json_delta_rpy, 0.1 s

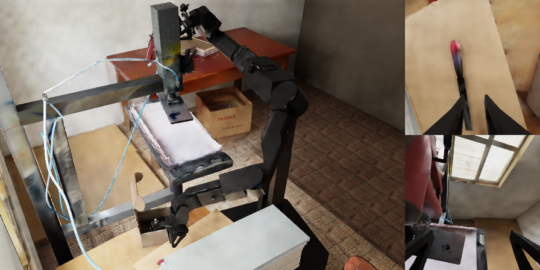R 345 -303 764, 92 0 -39, 11 -96 26, 99. L 563 354 132, 28 22 -93, 6 -97 -22, 26. Camera 784 1314 1330, -28 -78 -56, -94 34 0

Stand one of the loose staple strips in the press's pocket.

{"left": {"position": {"x": 1.2, "y": -6.6, "z": -0.4}, "rotation": {"roll": 0.9, "pitch": 0.0, "yaw": -3.9}}}
